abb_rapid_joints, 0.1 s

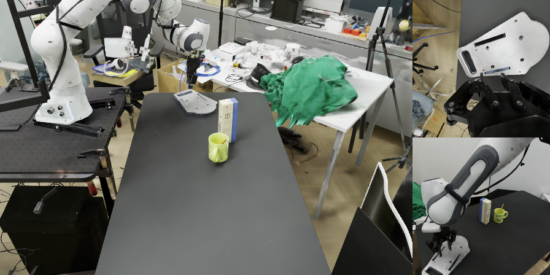R joints 3 50 33 -105 -24 138 -147, 476 369 114, -19 8 -98, 22 -97 -12, 46. Camera 517 -1199 876, 3 82 -58, 100 -3 0
MoveAbsJ [2.9,49.9,32.9,-104.6,-24.2,138.1,-146.5], vmax, fine, tool0;
g_MoveTo 45.8;

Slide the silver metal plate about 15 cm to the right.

MoveAbsJ [9.5,51.6,30.9,-103.6,-31.7,142.5,-143.3], vmax, fine, tool0;
g_MoveTo 38.5;
